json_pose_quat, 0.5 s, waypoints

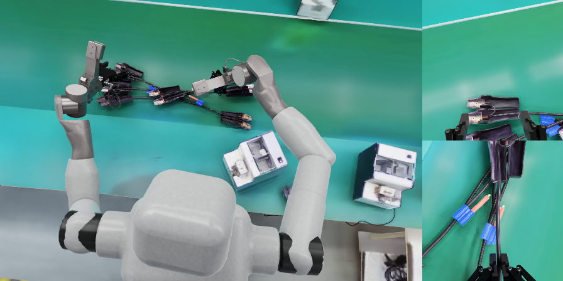R 570 0 59, 21 43 -87, 84 38 39, 6. L 570 345 120, 78 -20 -60, -25 -97 -1, 70. Camera -16 -40 1217, 31 2 -95, 10 -99 1
{"right": {"position": [0.570, 0.000, 0.059], "rotation": [0.021, -0.500, -0.829, -0.249], "gripper": 0.006}, "left": {"position": [0.570, 0.345, 0.120], "rotation": [0.053, 0.886, -0.116, 0.447], "gripper": 0.070}}

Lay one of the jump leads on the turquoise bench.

{"right": {"position": [0.568, 0.001, 0.094], "rotation": [0.020, -0.500, -0.829, -0.249], "gripper": 0.000}}
